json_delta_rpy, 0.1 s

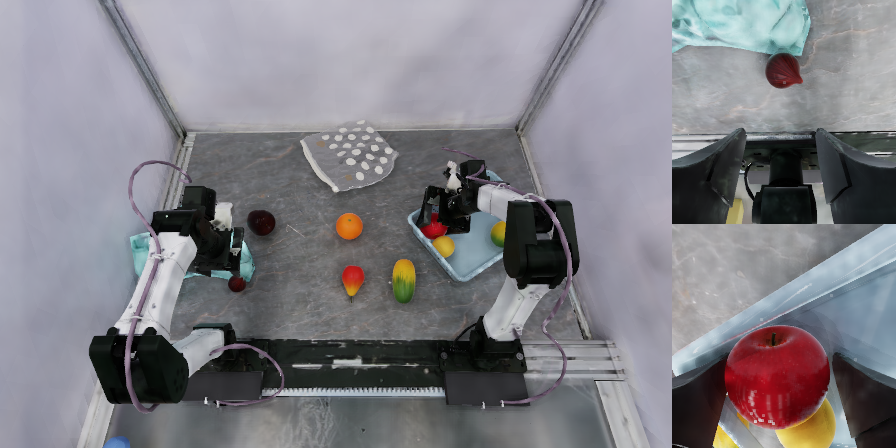R 354 -233 35, 32 36 -87, -2 -92 -39, 88. L 176 309 144, 22 -1 -97, -3 -100 0, 67. Camera -165 16 950, 50 2 -87, 0 -100 -3

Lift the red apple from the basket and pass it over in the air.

{"right": {"grip": 1.00}}
